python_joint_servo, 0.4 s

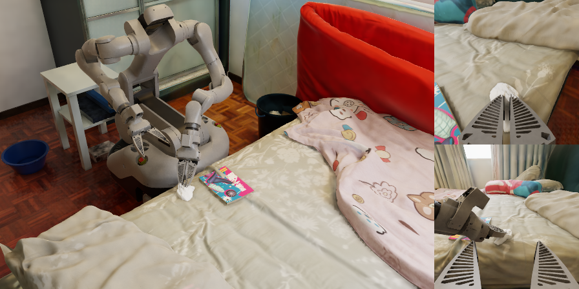R joints -127 4 9 -162 6 -17 5, 340 -269 539, 93 -2 -37, -2 -100 -1, 119. L joints 17 8 57 -102 -52 59 27, 508 -257 441, 49 -59 -64, -77 -64 0, 11. Camera 1585 -1026 1550, -62 55 -56, 66 75 0
right.servo_j([-2.213, 0.077, 0.156, -2.834, 0.108, -0.303, 0.094])
right.gripper.move(0.119)
left.servo_j([0.298, 0.147, 1.001, -1.786, -0.908, 1.027, 0.468])
left.gripper.move(0.011)

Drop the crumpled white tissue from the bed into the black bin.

left.servo_j([0.302, 0.189, 0.905, -1.908, -0.994, 1.146, 0.513])
left.gripper.move(0.000)
